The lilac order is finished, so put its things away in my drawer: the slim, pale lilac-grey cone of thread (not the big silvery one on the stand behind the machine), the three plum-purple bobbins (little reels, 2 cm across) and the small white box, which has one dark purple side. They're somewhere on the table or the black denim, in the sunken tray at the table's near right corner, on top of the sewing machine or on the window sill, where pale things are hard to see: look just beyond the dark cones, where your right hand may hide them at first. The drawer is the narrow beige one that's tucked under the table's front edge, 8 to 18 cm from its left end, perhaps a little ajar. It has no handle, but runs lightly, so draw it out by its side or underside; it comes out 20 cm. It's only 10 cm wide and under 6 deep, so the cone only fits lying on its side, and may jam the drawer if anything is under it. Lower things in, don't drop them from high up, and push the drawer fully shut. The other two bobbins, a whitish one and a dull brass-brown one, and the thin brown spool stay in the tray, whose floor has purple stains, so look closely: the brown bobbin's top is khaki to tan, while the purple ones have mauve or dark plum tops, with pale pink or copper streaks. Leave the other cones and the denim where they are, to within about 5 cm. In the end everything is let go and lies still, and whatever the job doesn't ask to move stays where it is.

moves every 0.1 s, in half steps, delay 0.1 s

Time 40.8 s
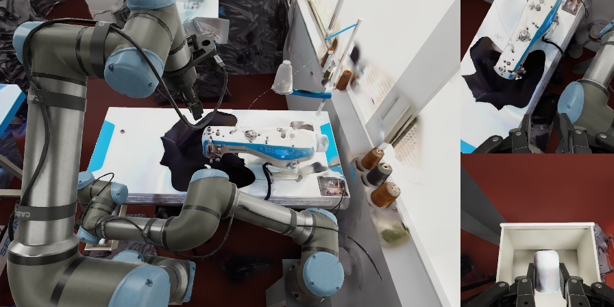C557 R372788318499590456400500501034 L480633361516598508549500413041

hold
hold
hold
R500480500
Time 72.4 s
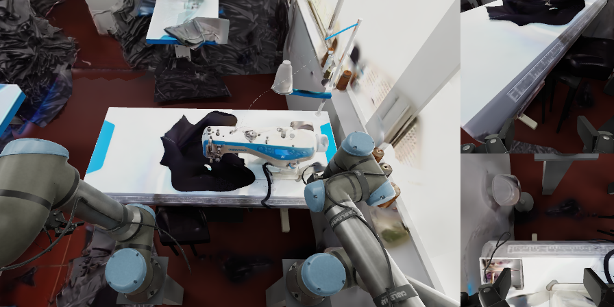C557 R592725347500600500400500501088 L357760335564564544557500418083

L496488498
hold
hold
hold
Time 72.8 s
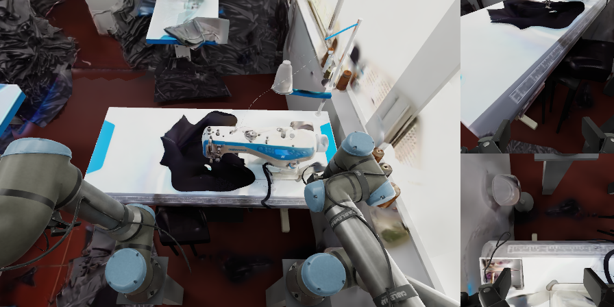C557 R592725347500600500400500501088 L357758335564564544557500418087

hold
hold
hold
hold
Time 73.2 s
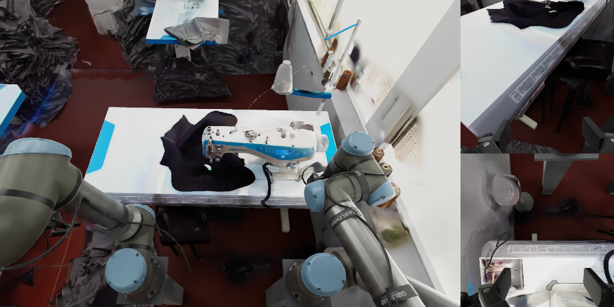C557 R592725347500600500400500501088 L357758335564564544557500418087

hold
hold
hold
hold
